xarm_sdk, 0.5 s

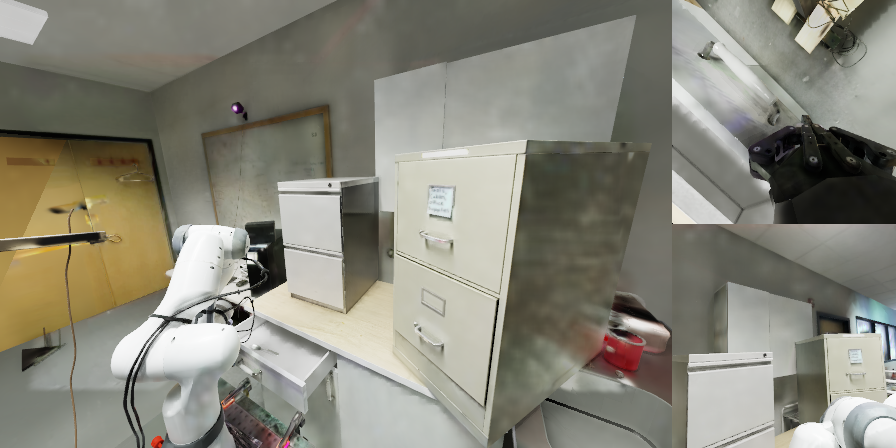R 304 371 -109, 25 -19 -95, -60 74 -31, 0. Camera -176 -552 734, 81 54 -23, 54 -84 -5
arm.set_servo_cartesian([304.1, 371.4, -108.7, -162.0, 4.3, -139.9])
arm.set_gripper_position(0)

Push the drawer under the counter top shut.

arm.set_servo_cartesian([357.3, 374.5, -108.5, -155.5, 6.4, -139.4])
